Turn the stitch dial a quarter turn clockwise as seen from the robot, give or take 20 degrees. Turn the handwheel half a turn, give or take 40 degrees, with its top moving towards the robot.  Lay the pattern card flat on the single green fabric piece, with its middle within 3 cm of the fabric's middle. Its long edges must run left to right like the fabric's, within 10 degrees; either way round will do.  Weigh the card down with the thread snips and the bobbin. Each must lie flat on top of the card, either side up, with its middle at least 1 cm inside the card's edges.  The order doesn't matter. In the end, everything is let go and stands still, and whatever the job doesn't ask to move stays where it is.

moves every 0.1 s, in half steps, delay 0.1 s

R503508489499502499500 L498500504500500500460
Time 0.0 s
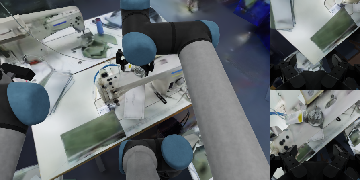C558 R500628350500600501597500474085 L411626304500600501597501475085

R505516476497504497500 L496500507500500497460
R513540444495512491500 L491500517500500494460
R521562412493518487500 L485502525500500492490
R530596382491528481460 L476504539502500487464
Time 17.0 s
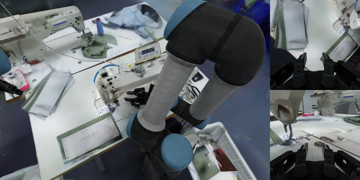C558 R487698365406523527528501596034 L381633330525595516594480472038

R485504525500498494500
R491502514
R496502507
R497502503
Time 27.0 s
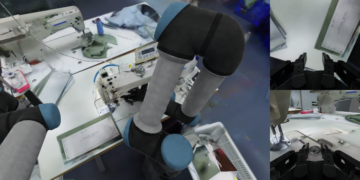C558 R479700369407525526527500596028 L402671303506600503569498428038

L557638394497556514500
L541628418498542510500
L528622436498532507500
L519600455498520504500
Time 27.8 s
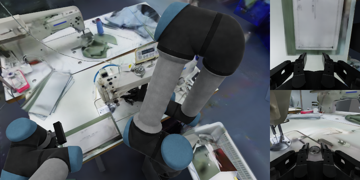C558 R479700369407525526527500596028 L409697288500600500548500412038

L502510496
L502506496
L500504497
hold
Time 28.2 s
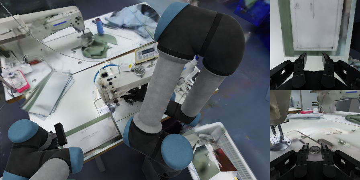C558 R479700369407525526527500596028 L409698288500600500547500412038

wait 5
L499502499
L499504499
L497506497
L497506497
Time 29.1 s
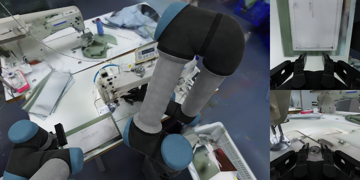C558 R479700369407525526527500596028 L409698287500600500547500412038

L496506498
L496506498
L496506498
L494506497
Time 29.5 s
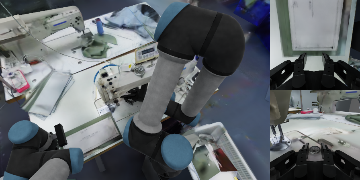C558 R479700369407525526527500596028 L409699287500600500547500412038

L494506497
L497506497
L499506499
L499504499
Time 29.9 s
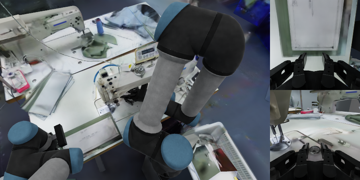C558 R479700369407525526527500596028 L408700287500600500547500412038

L500504500
hold
L500504500
L500504500
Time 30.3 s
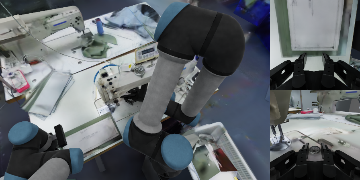C558 R479700369407525526527500596028 L408700287500600500547500412038

L500504500
hold
L500504500
hold
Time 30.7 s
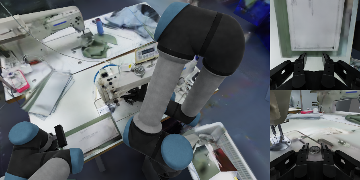C558 R479700369407525526527500596028 L408701287500600500547500412038

L500504500
L500500500
hold
L500498500
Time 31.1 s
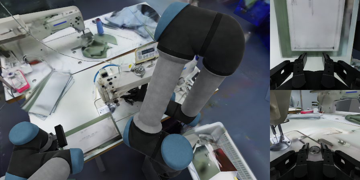C558 R479700369407525526527500596028 L408701287500600500547500412038

L500496497
L500494497
L500492500
L500490500
L501492501
L500492503
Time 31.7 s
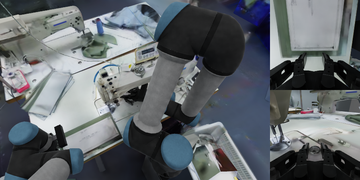C558 R479700369407525526527500596028 L408700286500600499547499412038

L500494503
L500494506
L500496506
L500496506
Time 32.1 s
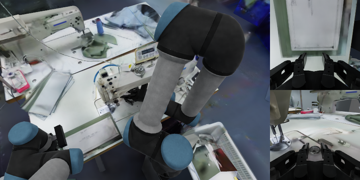C558 R479700369407525526527500596028 L408700286500600499547499412038

L500496503
L500498503
hold
hold
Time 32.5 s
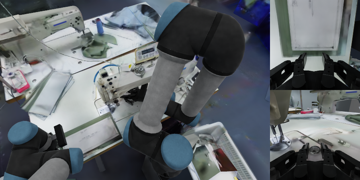C558 R479700369407525526527500596028 L408699287500600500547500412038

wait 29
L500512500
L500514500
L504514502
L506512503
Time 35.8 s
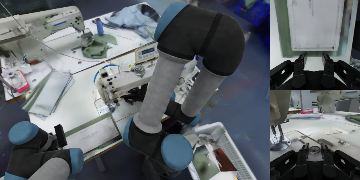C558 R479700369407525526527500596028 L408701287500600500547500412038

L507508504
L508506503
L510502502
L510500502
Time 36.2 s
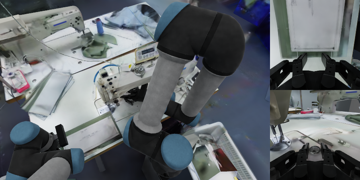C558 R479700369407525526527500596028 L409701288500600500547500412038

L510500502
L508500500
L508500500
L510500502
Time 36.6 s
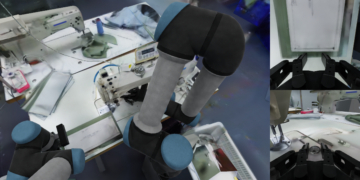C558 R479700369407525526527500596028 L410701288500600500547500412038

L510500502
L510500502
L508500503
L508498503
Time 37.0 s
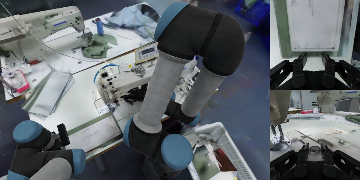C558 R479700369407525526527500596028 L411701289500600500547500412038

L508498503
L508498503
L507498502
L504500502
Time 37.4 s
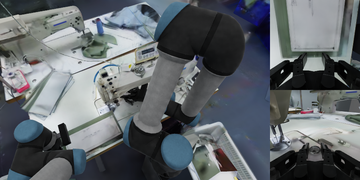C558 R479700369407525526527500596028 L412701289500600500547500412038

L504500502
hold
hold
L500500500
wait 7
R500494500 L500490500
R500486500 L500482503
R506486497 L498460504
R510488496 L495440510
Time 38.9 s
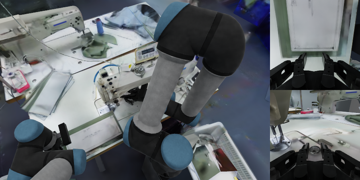C558 R479699369407525526527500596028 L412700289500600499547499412038

R520492492496502501500 L490414515
R529496487493504504500 L484394521
R532496481487506507500 L475364532501494499500
R535496479483506511500 L469342543502488496500
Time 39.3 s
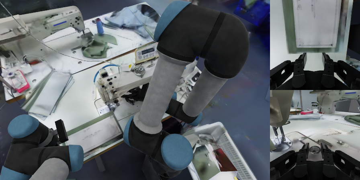C558 R482698368407525526528502596028 L411690290500600499547499412038

R533494474480506513500 L462334562503474492500
R532490473477508516500 L459332582505460485500
R531486471475508518500 L450338602506446480500
R529482473475508518500 L442342617506434478500
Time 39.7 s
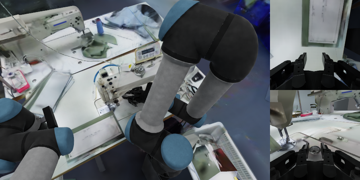C558 R485697365406523527530511595028 L407673297503600500555498416038

R524478470477506519500 L429348623507428475500
R520474465478506520500 L419352627507424472500
R500476448484498518500 L406358626505424470500
R483478429487490515500 L398362622505424470500
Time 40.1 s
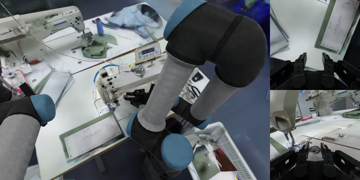C558 R488695361405517527531524592028 L398653313514599506578493438038

R457486398494478511500 L399374608504430472500
R435492375498468507500 L400386596505434473500
R420500356506460503500 L418410574505448479500
R412504341511454500500 L433432554503460483500
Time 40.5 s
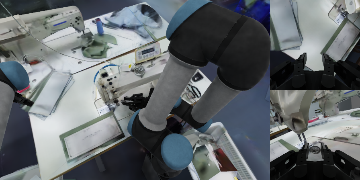C558 R483693349403514518521527594028 L387638325523597513591484462038

R407506335516450499500 L455456534502474490500
R404506335518448499500 L471474522500484494500
R407504354521452499500 L484486512500492497500
R412504374524456499500 L491492508
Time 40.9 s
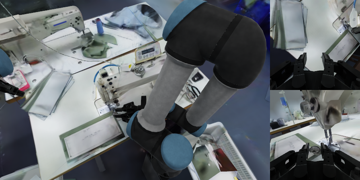C558 R472694330401514499502520598028 L382633329525596516594480472038

R419502395525462501500 L496496504
R422502411525466501500 L497496503
R428500420524470502500
R429498424525472504500
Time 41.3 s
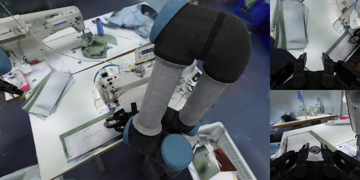C558 R462694318402515485486510599028 L381633330525595516594480472038

R433498426523474504500
R436498428523474504500
R440500433520476501500
R443502439517476501500
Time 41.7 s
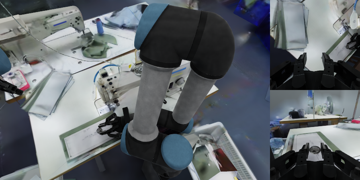C558 R454694310404516476476500597028 L381633330525595516594480473038

R447504449513478496500
R448506459510478493500
R450504473505482490500
R454502486502486487500
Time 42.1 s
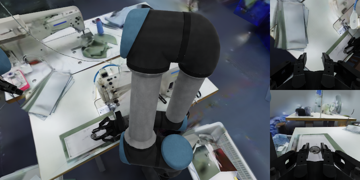C558 R448695304407519468467496594028 L381633330525595516594480473038

R455500493499488487500
R455498498498490486500
R460506501498492489500
R463514502497494491500
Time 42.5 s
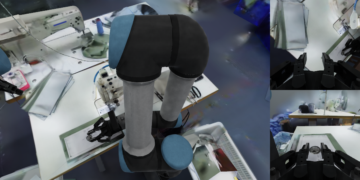C558 R443695303410524464462498593028 L381633330525595516594480473038

R473520500497496494500
R483524499
R490520498
R494514500
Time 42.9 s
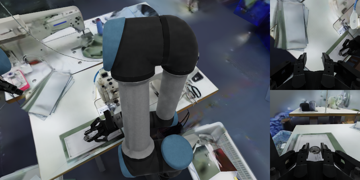C558 R440697303411526462461500592028 L381633330525595516594480473038

R497508500
R497504500
hold
hold
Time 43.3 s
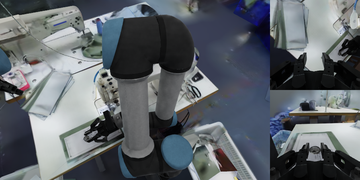C558 R439698303411526462461500592028 L381633330525595516594480473038

hold
hold
hold
hold
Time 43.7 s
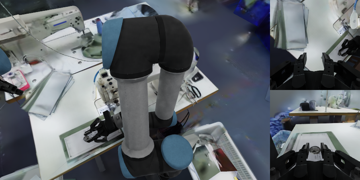C558 R439698303411526462460500592028 L381633330525595516594480473038

hold
R501500499500500500511
R501500499500500500511
R501500499500500500511
R501500501500500500511
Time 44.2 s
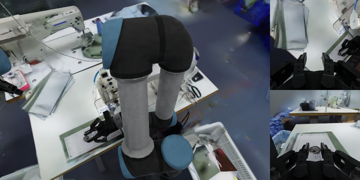C558 R439698303411526462460500592033 L381633330525595516594480473038

R501500501500500500506
hold
hold
hold
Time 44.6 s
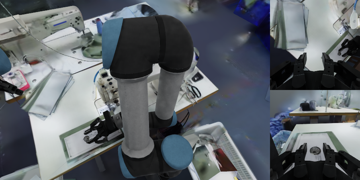C558 R439698303411526462460500592039 L381633330525595516594480473038

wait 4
R500492500
R501484499
R516486496501498501540
R529488493501496501540
